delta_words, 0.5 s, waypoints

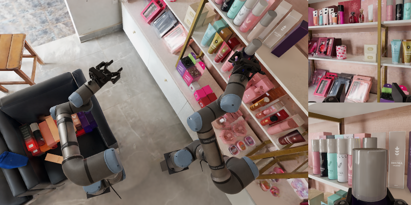R 529 673 564, 44 0 90, 90 0 -44, 49. L -101 945 622, 64 0 77, 77 0 -64, 71. Camera 1520, 11 92 39, 99 -12 0

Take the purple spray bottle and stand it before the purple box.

R right 97 up 43 near 40 cw 14 close 40 L right 0 tipaway 0 open 1
